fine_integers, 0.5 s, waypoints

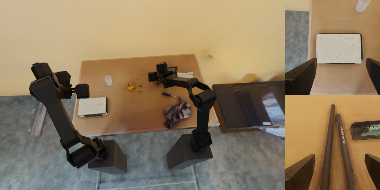R 484 -123 44, 74 -1 -67, -2 -100 -1, 59. L 232 349 274, 47 0 -88, 0 -100 0, 60. Camera -156 46 886, 50 -3 -87, -8 -100 -1
48438,-12308,4356,-28713,381,-12731,5862,23194,34932,27373,30449,69,7577,6007

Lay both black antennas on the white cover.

49924,-12278,1228,-28661,359,-12775,5974,23194,34932,27373,30447,76,7602,6013
